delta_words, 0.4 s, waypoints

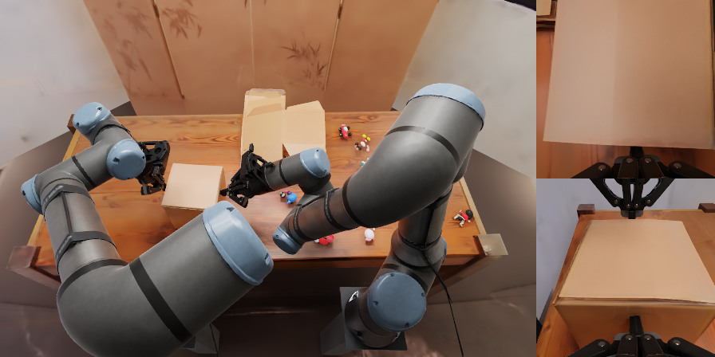R -127 845 478, -82 57 4, 4 -1 100, 1. L -300 831 486, 26 97 0, -2 1 -100, 0. Camera 983, 0 85 53, 100 0 0

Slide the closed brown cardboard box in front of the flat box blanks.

R right 30 up 2 away 10 tipaway 0 close 1 L right 33 down 1 away 8 tipaway 0 open 1
